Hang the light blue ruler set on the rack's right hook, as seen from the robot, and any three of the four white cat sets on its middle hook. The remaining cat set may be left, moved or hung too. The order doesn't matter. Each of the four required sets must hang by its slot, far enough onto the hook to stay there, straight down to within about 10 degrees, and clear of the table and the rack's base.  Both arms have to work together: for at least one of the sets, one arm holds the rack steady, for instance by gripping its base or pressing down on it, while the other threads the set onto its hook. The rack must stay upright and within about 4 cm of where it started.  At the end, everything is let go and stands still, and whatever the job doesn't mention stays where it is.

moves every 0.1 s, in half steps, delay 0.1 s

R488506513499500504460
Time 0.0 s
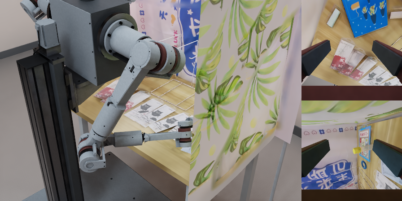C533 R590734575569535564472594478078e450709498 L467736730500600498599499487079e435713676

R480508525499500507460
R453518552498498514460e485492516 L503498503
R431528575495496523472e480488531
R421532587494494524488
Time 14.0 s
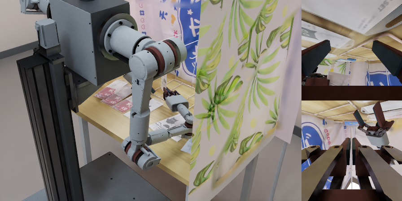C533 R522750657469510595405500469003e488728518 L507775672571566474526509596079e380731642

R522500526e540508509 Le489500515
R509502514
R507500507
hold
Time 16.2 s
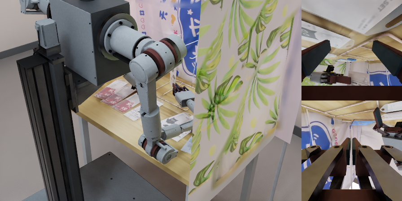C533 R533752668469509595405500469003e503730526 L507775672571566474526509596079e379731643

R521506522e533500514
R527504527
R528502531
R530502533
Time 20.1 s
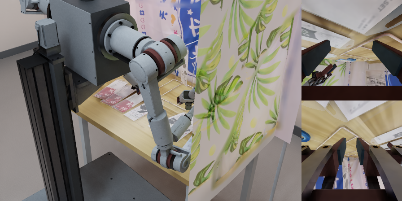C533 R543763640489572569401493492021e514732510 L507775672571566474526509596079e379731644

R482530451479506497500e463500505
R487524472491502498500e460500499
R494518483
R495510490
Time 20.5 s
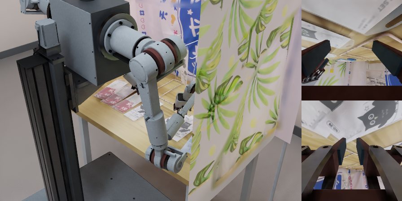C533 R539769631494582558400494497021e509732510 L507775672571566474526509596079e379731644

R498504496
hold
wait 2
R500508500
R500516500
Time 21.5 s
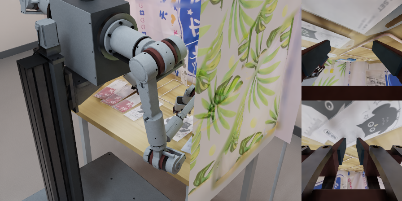C533 R539773631493581558400494496021e507732509 L507775672571566474526509596079e379731644

R500504500e487500505
R499504499
hold
hold
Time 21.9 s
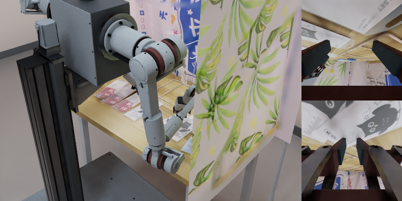C533 R539773631493581558400494496021e506731509 L507775672571566474526509596079e379731644

R488502495
R478502491
R458502484
R442502477
R437504475
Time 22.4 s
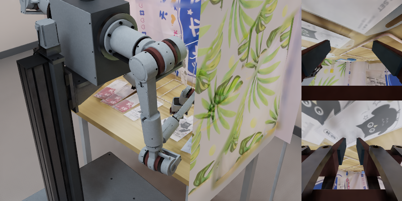C533 R534773628493581558400495496021e501731506 L507775672571566474526509596079e379731644

R437504475e435488473
R437504475e431486475
R435502476
R437502475
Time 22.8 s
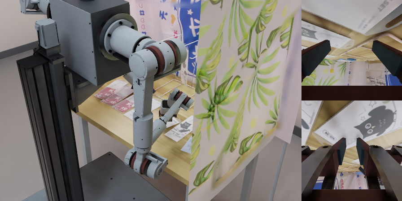C533 R521774624493581558400495496021e489729500 L507775672571566474526509596079e379731644

R438504476
R437504475e436476472
R438502476e432472473
R435502476
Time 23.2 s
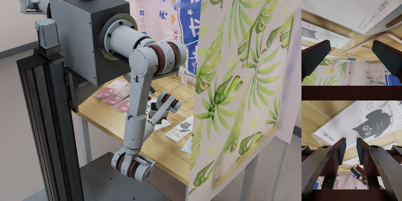C533 R508774619493581558400495496021e478725493 L507775672571566474526509596079e379731644

R435504473
R435504473
R437502475e442464472
R437502475e439460472
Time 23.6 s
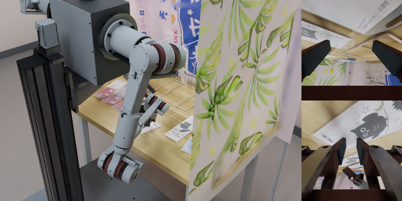C533 R495774614494581558400495496021e468719487 L507775672571566474526509596079e379731644

R435502476
R437502475
R439502475
R457502482
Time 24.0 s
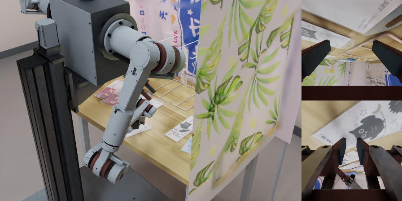C533 R483774610493581558400495496021e458711481 L507775672571566474526509596079e379731644

R471502487e471476490
R488502495e480484498
R494502497
hold
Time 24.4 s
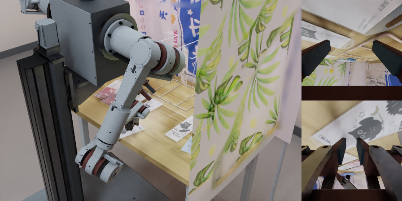C533 R477774608493581558400494496021e453707478 L507775672571566474526509596079e379731644

hold
hold
R501488499500500500522
R501476499500500500522
R532474480500480500515
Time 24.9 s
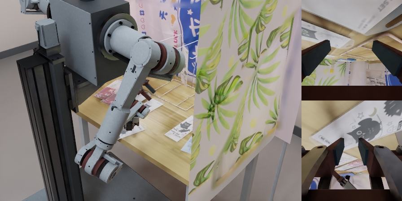C533 R477773607492582557400494495035e455708478 L507775672571566474526509596079e379731644

R562478462500460500500
R566486449504466504500
R555492442506476511500e580520459
R504496436510506525500e494462429
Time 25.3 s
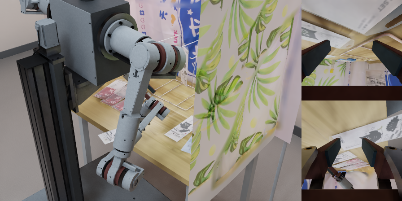C533 R486768598476580555404490473043e469714473 L507775672571566474526509596079e379731644

R466496442512538538500
R435498435511546545500
R429496435511548545500
R429498433509546543500
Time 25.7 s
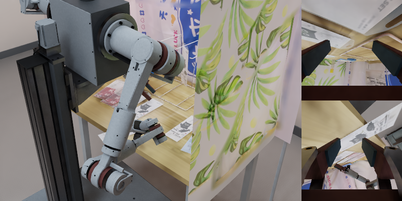C533 R479766587472565570406465495043e461698456 L507775672571566474526509596079e379731644

R428496434511548545500e442372442
R432500441509540546500e456400465
R438498446509536549500
R457502464509524549500
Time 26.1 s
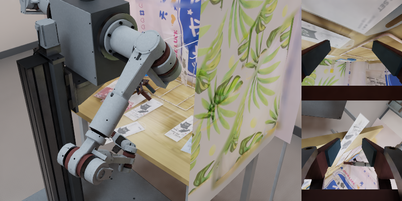C533 R466764575478549584426436518043e451676444 L507775672571566474526509596079e379731644

R468508476508512551500
R490512496509498549500
R503516508509486549500
R521522519512474549500
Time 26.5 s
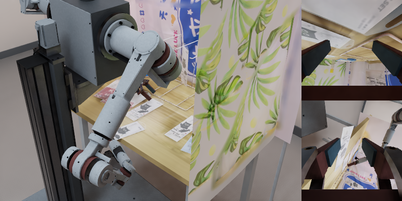C533 R460765572466532588458411517043e456681444 L507775672571566474526509596079e379731644

R531524528514466548500
R534522528512468541500
R532520527512472535500
R518514519507482525500
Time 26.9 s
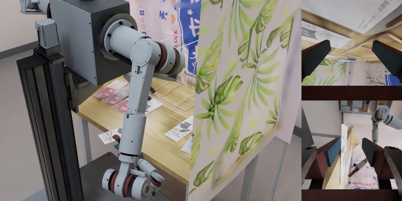C533 R464769576439508579491400503043e479706452 L507775672571566474526509596079e379731644

R515510516505490513500
R503504506502494507500
R503502503
hold
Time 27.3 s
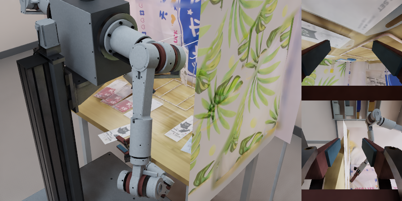C533 R467771578433500574500400500043e488715460 L507775672571566474526509596079e379731644

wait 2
R495508506
R491516510
R481518518
R476518527
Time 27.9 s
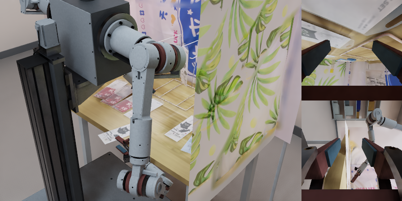C533 R465773579433500575501400500043e487716462 L507775672571566474526509596079e379731644

R474512528
R476506529
R482502519
R489500512
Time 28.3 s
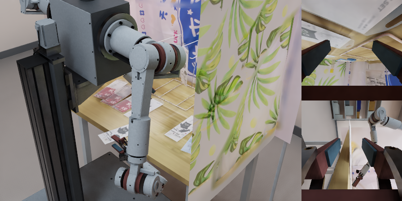C533 R460775585433500575501400500043e485718466 L507775672571566474526509596079e379731644

R496500504
hold
hold
hold
R499500501501500499460
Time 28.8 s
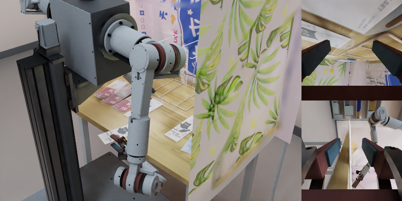C533 R459775586433499575501400500043e484718467 L507775672571566474526509596079e379731644

R500500500500500500460
R500500500500500500469
R500500500500500500488
hold
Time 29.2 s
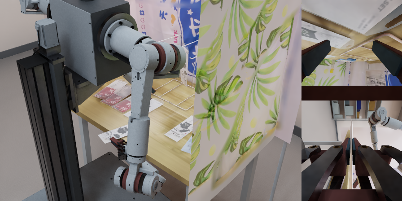C533 R459775586433499575501400500003e484718467 L507775672571566474526509596079e379731644

hold
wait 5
R500484500
R500468500
R510448512504502490497
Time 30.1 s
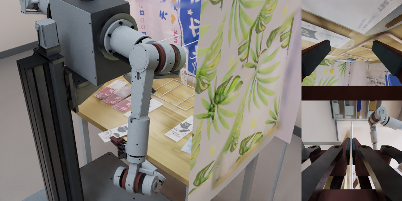C533 R459773586433499575500400500003e484717466 L507775672571566474526509596079e379731644

R519434523508504483497
R543434548517506467497
R561444569523508454497
R573442580527508449497
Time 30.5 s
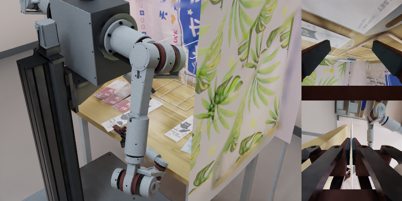C533 R465760594436505577482402491003e483715463 L507775672571566474526509596079e379731644

R572444582527508446497
R575452584527510446497
R575458584526510451497
R576466588526508451497
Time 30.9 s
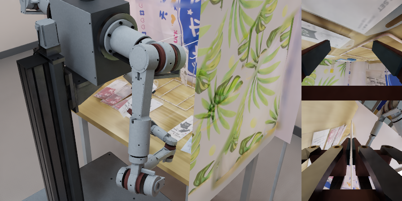C533 R481750611445513583444421476003e487719469 L507775672571566474526509596079e379731644

R578474590526508451497e516532569
R578486590523508454497e515530576
R578492593522508455497
R581496595523508454497
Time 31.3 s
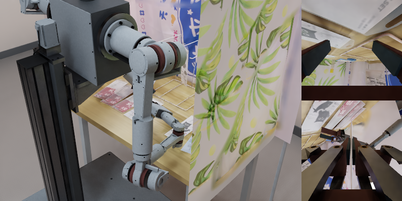C533 R497747630456515588419452468003e491726483 L507775672571566474526509596079e379731644

R581498595525508455497
R581498595522508458497
R579500594521508459497
R569502579514504472497
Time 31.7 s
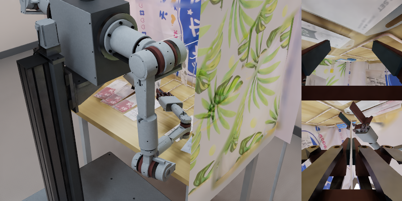C533 R514748650466513593406488468003e498730499 L507775672571566474526509596079e379731644

R556500567508502485497
R545498552504502493497e524502560
R534500537e519500547
R522498526
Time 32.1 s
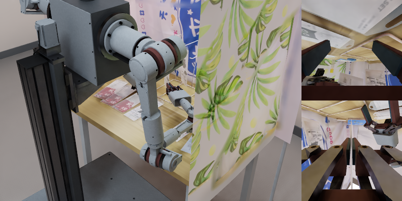C533 R526748663470511595405500469003e504731512 L507775672571566474526509596079e379731644

R515498516
R506500508
hold
hold
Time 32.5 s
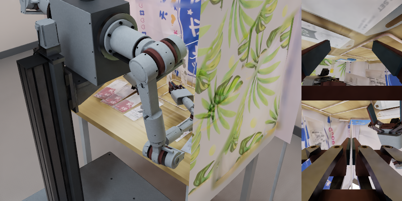C533 R528748666470511595405500469003e506731516 L507775672571566474526509596079e379731644

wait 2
R504496501
R509494502
R510498507
R512500508
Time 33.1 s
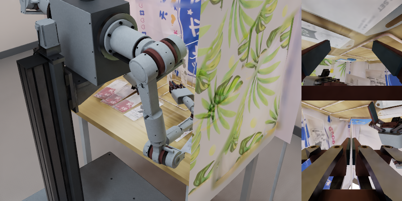C533 R529747666470511595405500469003e507731517 L507775672571566474526509596079e379731644

R510502509
R510504509
R510506509
R509508511
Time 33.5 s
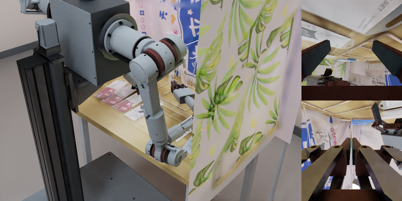C533 R531749668470512595405500469003e509731519 L507775672571566474526509596079e379731644

R510508512
R512508511
R516506518
R524504524
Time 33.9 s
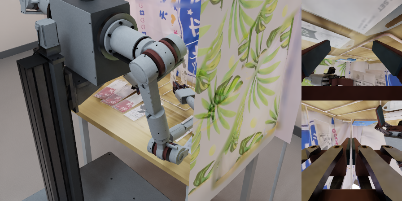C533 R534751671470512595405500469003e511731522 L507775672571566474526509596079e379731644

R528502531
R531502534
R530502533
R525500529
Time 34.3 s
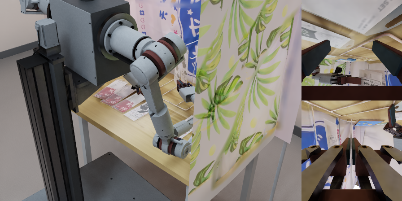C533 R540752677470512595405500469003e516730528 L507775672571566474526509596079e379731644

R516500518
R512500511
R506500505
hold
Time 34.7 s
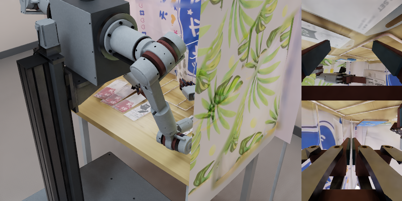C533 R543752680470512595405500469003e519729532 L507775672571566474526509596079e379731644

hold
hold
R500500500500500500519
R500500500500500500519
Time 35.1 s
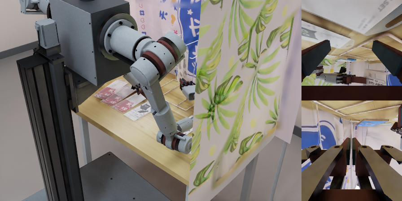C533 R543752680470512595405500469004e519729533 L507775672571566474526509596079e379731644

R500498500500500500515
hold
hold
hold
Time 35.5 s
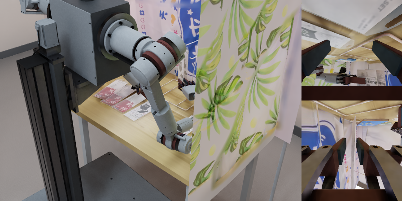C533 R543752681470512595405500469020e519729533 L507775672571566474526509596079e379731644

hold
R504500487
R509498476
R512498460
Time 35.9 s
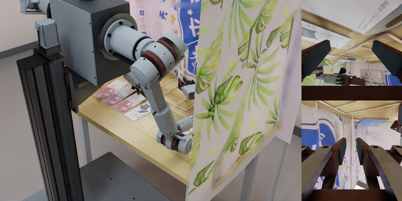C533 R543751680469511595405501469020e519729532 L507775672571566474526509596079e379731644

R516496450
R514498461
R509500476
R504500490
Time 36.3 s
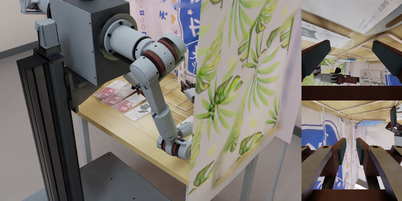C533 R546750671470511595405501469020e520730525 L507775672571566474526509596079e379731644

hold
hold
hold
R497498500e501500501
R492492500500496497500e497500506
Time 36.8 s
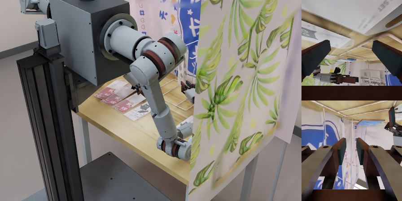C533 R546750671469511595405501469020e519730525 L507775672571566474526509596079e379731644

R486486501501494493500e492498512
R483480504501494490500e487498515
R479478502498492487500e484498518
R479478500497490486500e480496522
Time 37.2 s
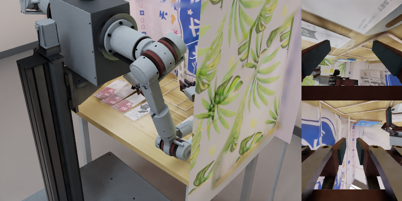C533 R543747670466514593407506465020e518730527 L507775672571566474526509596079e379731644

R483482495494490483500e474496525
R488488492492492482500e471494525
R494494486489494482500e469494526
R502504480484496482500e467492527
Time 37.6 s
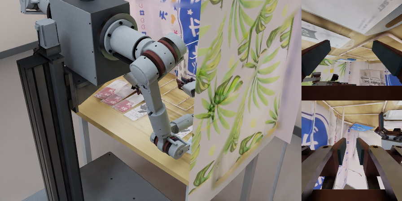C533 R540745669462524589411516457020e513729532 L507775672571566474526509596079e379731644

R513514474481500482500e467492527
R521522462478502485500e466490528
R526530453474504490500e467488530
R533534446473508491500e467488530
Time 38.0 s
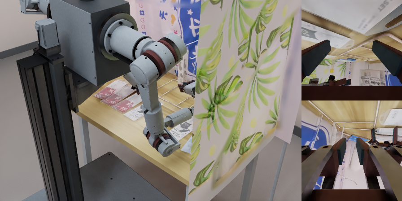C533 R543749661465543583413519454020e506727538 L507775672571566474526509596079e379731644

R534540436469510493500e467488527
R533544428467512497500e470486527
R529542424469512501500e471486525
R523542418468514503500e473486524
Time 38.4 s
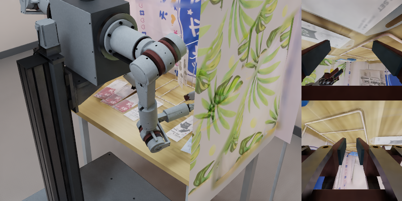C533 R550759646473563572411512456021e499724543 L507775672571566474526509596079e379731644

R520536421470514503500e475488518
R515532424473514505500e480490517
R507528433478512507500e481490515
R502522442482510505500e484492512
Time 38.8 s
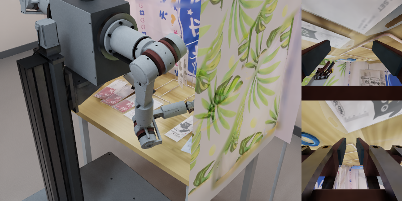C533 R554767629477578559407500464021e494722547 L507775672571566474526509596079e379731644

R501514457487508505500e488494508
R499508477492506503500e495496506
R500502494e499498501
hold
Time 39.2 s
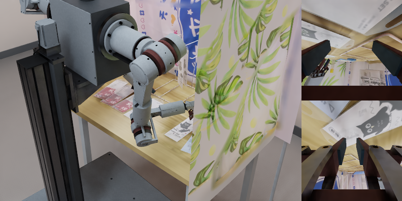C533 R554770621478582553405494470021e492721549 L507775672571566474526509596079e379731644

hold
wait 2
R499508499
R499514499
R499516499e515520462
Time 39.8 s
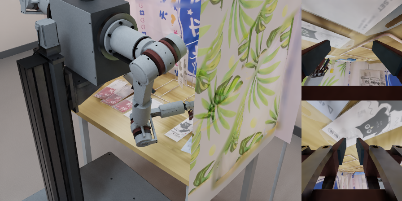C533 R554771621478582553405494470021e492721548 L507775672571566474526509596079e379731644

R499516499e523524451
R501518493
R501510496
Re513510477
